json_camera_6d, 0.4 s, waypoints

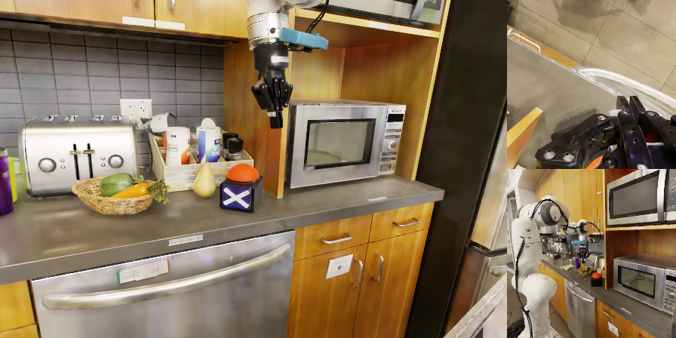R 51 -103 683, 10 98 20, -60 21 -77, 8. Camera 342, 4 -96 -28
{"arm": {"position": [0.051, -0.103, 0.683], "rotation": [0.792, 0.044, -0.609, -0.603, 0.214, -0.769], "gripper": 0.008}}

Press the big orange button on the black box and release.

{"arm": {"position": [0.021, -0.102, 0.748], "rotation": [0.803, 0.063, -0.593, -0.591, 0.221, -0.776], "gripper": 0.000}}
